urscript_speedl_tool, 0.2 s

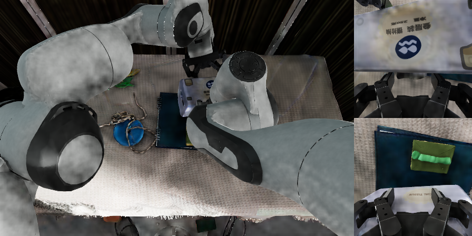R 127 718 311, -2 99 16, -99 0 -11, 63. L 111 721 427, 28 91 -29, -96 26 -11, 63. Camera 851, 1 93 37, 100 -1 0

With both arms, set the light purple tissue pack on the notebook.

speedl(in_tool([-0.014, 0.126, 0.037, 0.08, 0.02, 0.41]), a=5) # right
rq_move(65) # right
speedl(in_tool([-0.020, 0.089, 0.005, -0.15, 0.10, 0.38]), a=5) # left
rq_move(66) # left
